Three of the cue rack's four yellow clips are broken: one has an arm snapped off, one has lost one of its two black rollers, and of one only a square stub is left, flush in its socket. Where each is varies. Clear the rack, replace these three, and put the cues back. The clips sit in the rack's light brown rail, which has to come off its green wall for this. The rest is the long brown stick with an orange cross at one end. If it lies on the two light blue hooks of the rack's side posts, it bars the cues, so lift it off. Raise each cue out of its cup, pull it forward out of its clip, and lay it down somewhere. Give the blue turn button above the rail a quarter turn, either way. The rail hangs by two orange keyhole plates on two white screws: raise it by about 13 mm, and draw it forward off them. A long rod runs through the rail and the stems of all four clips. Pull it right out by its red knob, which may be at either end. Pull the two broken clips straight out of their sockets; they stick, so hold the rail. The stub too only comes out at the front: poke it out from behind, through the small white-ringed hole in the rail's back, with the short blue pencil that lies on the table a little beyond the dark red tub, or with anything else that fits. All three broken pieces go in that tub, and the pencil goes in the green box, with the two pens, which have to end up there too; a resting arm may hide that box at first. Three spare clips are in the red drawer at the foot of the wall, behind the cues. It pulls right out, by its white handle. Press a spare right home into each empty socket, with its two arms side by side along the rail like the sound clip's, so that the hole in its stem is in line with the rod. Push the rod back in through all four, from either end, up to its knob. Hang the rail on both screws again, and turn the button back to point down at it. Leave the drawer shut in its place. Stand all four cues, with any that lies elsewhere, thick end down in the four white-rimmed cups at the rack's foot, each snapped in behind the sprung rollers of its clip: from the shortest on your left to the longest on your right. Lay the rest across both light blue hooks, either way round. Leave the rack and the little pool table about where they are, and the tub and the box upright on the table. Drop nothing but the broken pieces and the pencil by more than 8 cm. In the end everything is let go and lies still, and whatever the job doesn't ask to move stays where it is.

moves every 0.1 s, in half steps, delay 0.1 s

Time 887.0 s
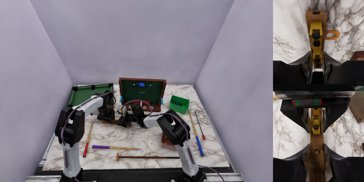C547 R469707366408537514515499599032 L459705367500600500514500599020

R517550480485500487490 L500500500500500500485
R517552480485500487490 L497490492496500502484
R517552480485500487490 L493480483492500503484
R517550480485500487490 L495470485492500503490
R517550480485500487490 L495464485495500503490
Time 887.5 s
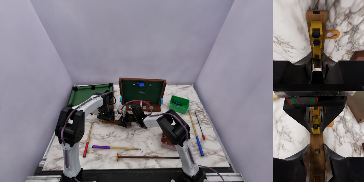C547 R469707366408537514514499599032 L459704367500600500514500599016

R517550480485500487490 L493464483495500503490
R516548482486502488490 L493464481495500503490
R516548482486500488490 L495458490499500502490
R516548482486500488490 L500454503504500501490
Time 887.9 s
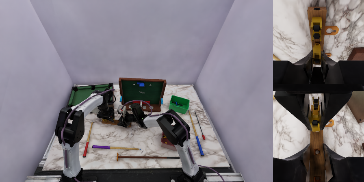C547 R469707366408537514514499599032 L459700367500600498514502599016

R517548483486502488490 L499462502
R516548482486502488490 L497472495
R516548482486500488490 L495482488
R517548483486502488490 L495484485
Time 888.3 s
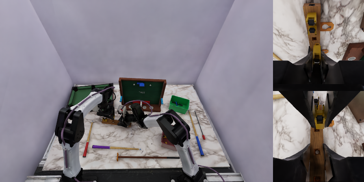C547 R469707366408536514514499599032 L460697369501600501514499599016

R517548483486502488490 L495484488
R516548482486500488490 L495484488
R516548482486500488490 L496484489
R516548482486502488490 L497486492
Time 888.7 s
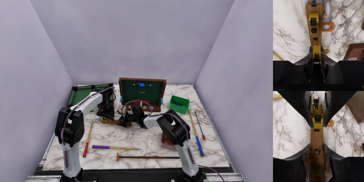C547 R469707366408536514514499599032 L460697368500600500514500599016

R516548482485502487490 L498488496
R516548482485502487490 L497496497
R517548483485502487490
R517548483485500487490 L500506500
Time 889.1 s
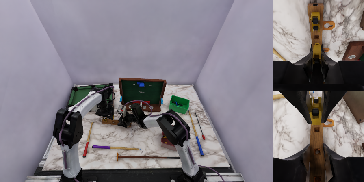C547 R469707366408536514514499599032 L459694368500600501514499599016

R517548483485500487490 L501506498
R517548483485502487490 L501506498
R516548482485500487490 L500506500
R516548482485500487490 L498506499
R517548483485502487490 L500506500
R516548482485500487490 L501506498
R516548482485500487490 L501506498
R516548482485500487490 L500506500
R516548482485500487490 L500506500
R516548482485500487490 L500506500
R516548482485502487490 L500506500
R516548482485500487490 L500506500
R516548482485500487490 L500504500
R511530488491500492490 L501504498
R504512493495500496490 L501504498
R500498497498498499490 L500504500
R496484502502498501490 L500504500
R499488502500500500527
R500492500498500499527
R500492500498500499526
R496480507
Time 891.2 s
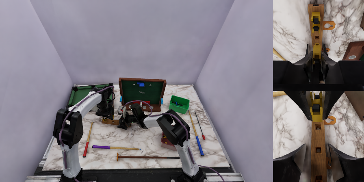C547 R469708365408538513514501599056 L459695368499600501514499599016

R505456507
R516432506
R524414503
R527398500505502504500
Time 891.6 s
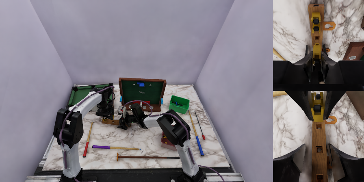C547 R470708364409540512514503599057 L459695368499600500514500599016

R532384506508506509500
R531372514512508516500
R542366513517510517500
R552364511517512517500
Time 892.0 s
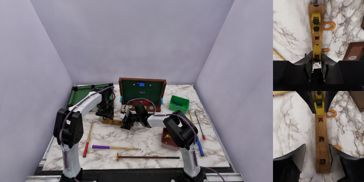C547 R477703362411543513517506598057 L459695368499600500514500599016

R563366510517512517500
R569370510515510516500
R566378510517508515500
R568392501511506512500
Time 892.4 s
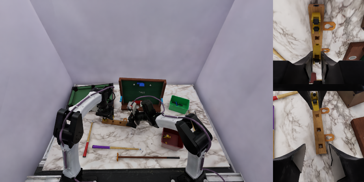C547 R488693362411542520524505597057 L459695368499600500514500599016

R570402490508502509500
R574408482506498505500
R550420488509496508500
R551424484509494505500
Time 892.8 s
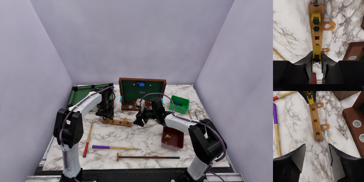C547 R501686361413543524530509595057 L459695368499600500514500599016

R557432478507492504500
R572432473503494503500
R556430482509494505500
R554428484509494505500
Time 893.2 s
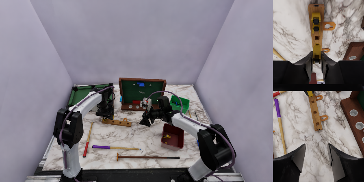C547 R511683359415547523532512594057 L459695368499600500514500599016

R556432482507492504500
R568430483507494504500
R579416492511496502500
R576402498517496502500
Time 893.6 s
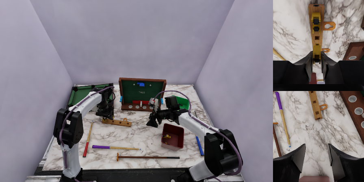C547 R523683356417551522535518592057 L459695368499600500514500599016

R571396501518494500500
R570400511521496500500
R571404520523500499500
R570406529524502497500
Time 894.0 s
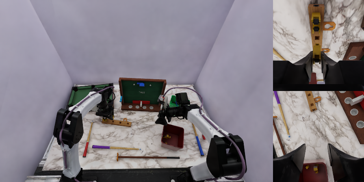C547 R536676357420554525539517590057 L459695368499600500514500599016

R550416525524500500500
R551422529520500496500
R559434530517502493500
R573432538514504491500
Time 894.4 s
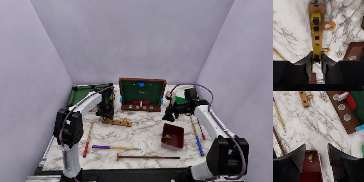C547 R546670360423557529544513589057 L459695368499600500514500599016

R560438532515504492500
R555442532515502489500
R547448531515502486500
R551448536515504486500
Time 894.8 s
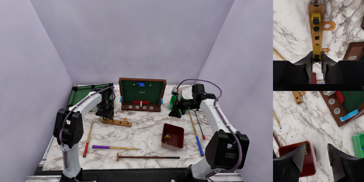C547 R556667364427560532548513587057 L459695368499600500514500599016

R549450538516506488500
R542452531515506489500
R533452529516504490500
R526452525516502490500
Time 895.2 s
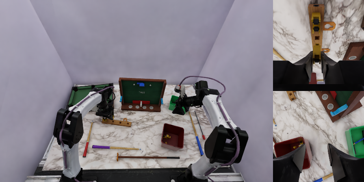C547 R562665367431564533551511585057 L459695368499600500514500599016

R519450527519500493500
R513450530522500496500
R511448533524500497500
R509446535525502498500
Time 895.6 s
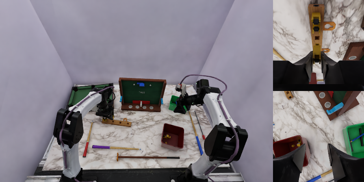C547 R564665369432565534552511585057 L459695368499600500514500599016

R510444538527502500500
R509444535527502500500
R508446534527502500500
R506446532525500498500
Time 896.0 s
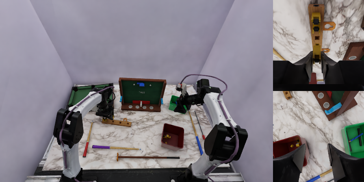C547 R565665370433565535553509585057 L459695368499600500514500599016

R505446531524500500500
R505446528524500500500
R503448527524500500500
R501454523521500500500
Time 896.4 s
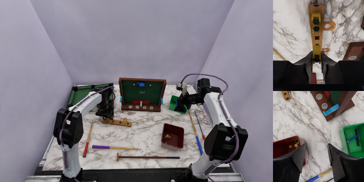C547 R565663371433564537553507585057 L459695368499600500514500599016

R500464516516500500500
R498472506510500501500
R496478499506500502500
R495486496
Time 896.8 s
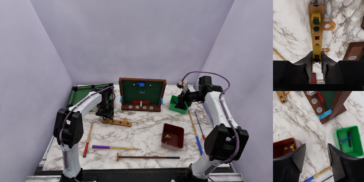C547 R566660374434563541553500585057 L459695368499600500514500599016

R495492496
R497498497
hold
hold
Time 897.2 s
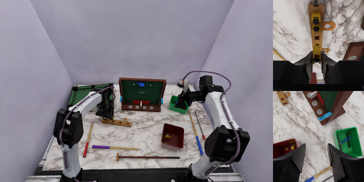C547 R566658374433561542553500585057 L459695368499600500514500599016

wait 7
L498476485497508500490
L495452469494518500490
L510436482508528497490
L526420501522534493490
L551406505536540489490
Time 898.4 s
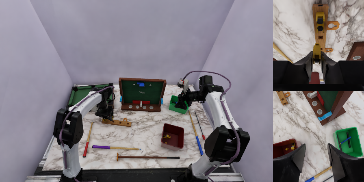C547 R566658374433561542553500585057 L459694365499600498519502598016

L574392501542544486490
L589394496543542487490
L593406491540536487490
L587420494536530489490
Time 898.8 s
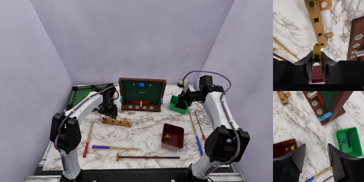C547 R566658374433561542553500585057 L468684363504599510536489593016

L586430493535526491490
L586432493534524492490
L589430493535524493490
L565436501531516492490
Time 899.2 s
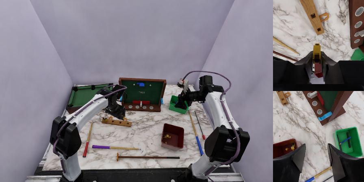C547 R566658374433561542553500585057 L481679359509598518548480585016

L565434504532514491490
L568434504532514491490
L582430500535518491490
L575432502532516491490
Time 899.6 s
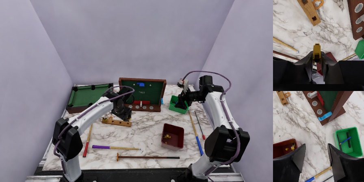C547 R566658374433561542553500585057 L491677355512597523556474579016

L578438502532516488490
L577446504530516490490
L588448500530518490490
L577450504529516491490
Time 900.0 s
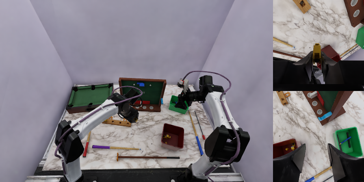C547 R566658374433561542553500585057 L502673352517594530563467570016

L584460502526518491490
L582472503527518494490
L595474501528522495490
L582474500527520494490
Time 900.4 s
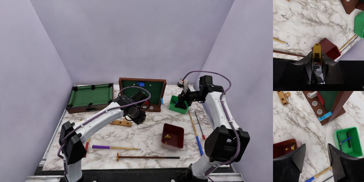C547 R566658374433561542553500585057 L513670349522591535568460562016

L586470499528522493490
L585470500528524493490
L598470501531528492490
L609474494532532491490
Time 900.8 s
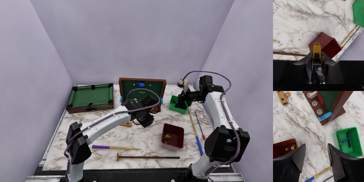C547 R566658374433561542553500585057 L524670345527589538574456551016

L610478490534534492490
L597476495532532491490
L599472499533532489490
L602472499536534489490
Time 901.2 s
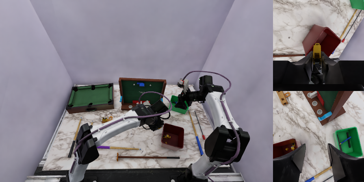C547 R566658374433561542553500585057 L537672340534585540580452535016

L588470503533530489490
L591480497530530490490
L593488494529528488490
L577482504526520488490
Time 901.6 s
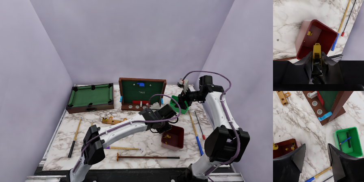C547 R566658374433561542553500585057 L548674338541581542584449519016

L571490501521514489490
L562492502516508488490
L559492509515502483490
L557498510513498482490
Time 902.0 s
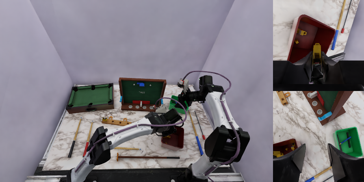C547 R566658374433561542553500585057 L555678336544580541584448511016

L546502511512498484490
L536508510510498485490
L525512511509498489490
L520512510508498491490
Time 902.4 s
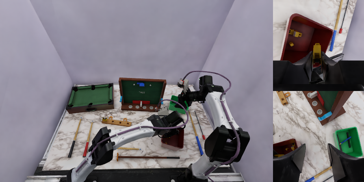C547 R566658374433561542553500585057 L559682335546578542583445510016

L522500511509500489490
L519496509509500492490
L512496505507500495490
L507494504507500498490
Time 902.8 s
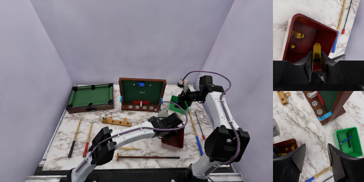C547 R566658374433561542553500585057 L559685336546578542583445511016

L506496502506500500490
L506496502506500500522
L506496502506500500522
L506496502506500500521
L506496502
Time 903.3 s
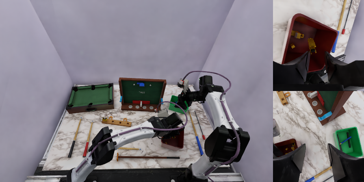C547 R566658374433561542553500585057 L559685336546578542583445511036

L506496502
L506494502
L505496504
L505496504
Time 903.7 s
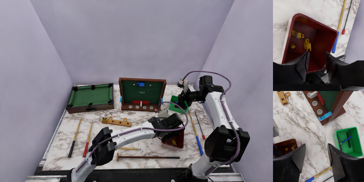C547 R566658374433561542553500585057 L559685335546578543583445510037

L505496504
L505496504
L505494504
L506492502
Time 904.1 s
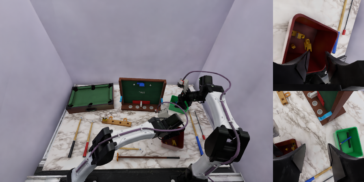C547 R566658374433561542553500585057 L559685336545578544583446510037

L504492501
L503492503
L503494503
L502494501
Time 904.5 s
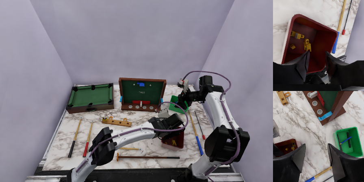C547 R566658374433561542553500585057 L560685336546577544583445509037

L502494501
L502496501
L502496501
hold
hold
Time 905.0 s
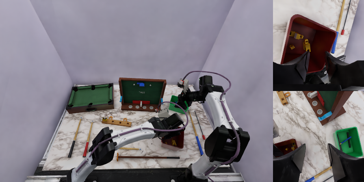C547 R566658374433561542553500585057 L560685336546577544583445509037

hold
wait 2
L481482491495500509500
L461464484491500519500
L458446503504500520500
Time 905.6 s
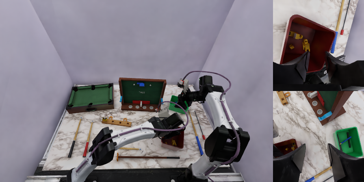C547 R566658374433561542553500585057 L560683336546577544583445509037

L457444521518500519500
L445462542533498523500
L434466557541498526500
L425458567547498525500
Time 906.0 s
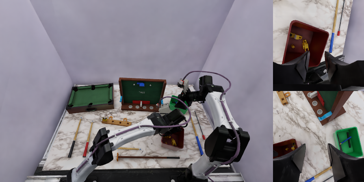C547 R566658374433561542553500585057 L558675338543575550586448504037

L417448576550496522500
L428438570545496513500
L430434574543496509500
L431440575544496507500
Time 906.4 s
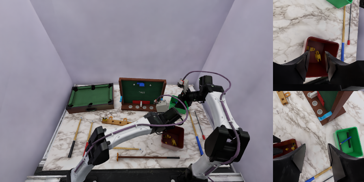C547 R566658374433561542553500585057 L549674347535570563591459495037

L431452572540498509500
L427460577542496510496
L430460580543494509500
L431460578544494507500
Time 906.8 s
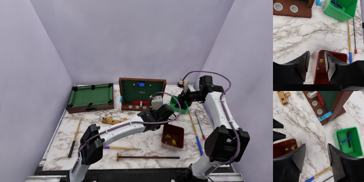C547 R566658374433561542553500585057 L540673357530561573594467489035

L431468578543494509500
L430474577542492510500
L430478574539492510500
L432488568536490510500
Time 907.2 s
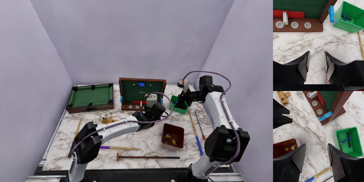C547 R566658374433561542553500585057 L530675368525551583596477486034

L433496564533490511500
L433500561532488512500
L449490543525490508500
L455502543523490510500
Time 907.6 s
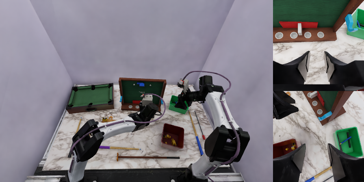C547 R566658374433561542553500585057 L522680378518542589598487487034

L458520545521490513500
L453544547517490517500
L460546537510492516500
L464556529504494517500
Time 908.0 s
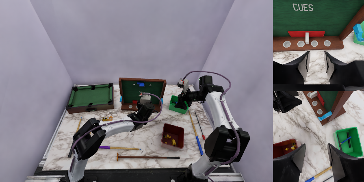C547 R566658374433561542553500585057 L517681384513534593599492489034

L473548522502496513500
L477544520502496510500
L478544516499496507500
L479542511495496506500
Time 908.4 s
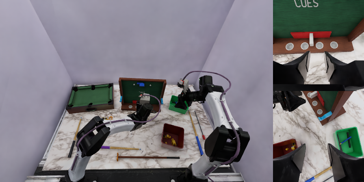C547 R566658374433561542553500585057 L515687388510533594599498490034

L484534510495498503500
L488530508493500502500
L492530506493500502500
L495526506492502501500
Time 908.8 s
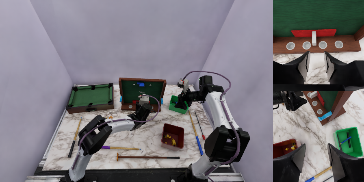C547 R566658374433561542553500585057 L513691390508535593600500491034

L496520507494500500500
L494516510496498499500
L494512510
L492512506
